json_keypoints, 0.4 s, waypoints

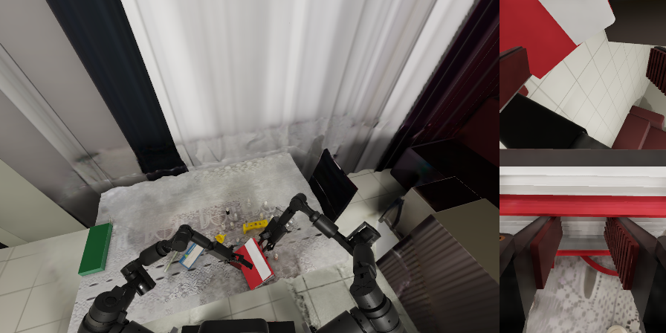R 395 -90 69, -23 49 -84, 90 43 0, 34. L 276 -16 148, -26 -73 -64, -25 -59 77, 86. Camera -74 -48 1244, 68 0 -73, -4 -100 -3
{"right": {"points": [422.4, -148.6, 170.4, 370.1, -101.9, 69.3, 419.1, -78.8, 69.1]}, "left": {"points": [307.0, 70.9, 224.8, 263.0, -47.3, 189.0, 289.2, 14.7, 107.7]}}

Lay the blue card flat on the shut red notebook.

{"right": {"points": [444.4, -188.3, 162.2, 391.4, -141.8, 61.2, 441.9, -118.2, 60.9]}, "left": {"points": [324.9, 100.5, 243.6, 279.9, -9.4, 188.1, 314.4, 62.3, 118.6]}}
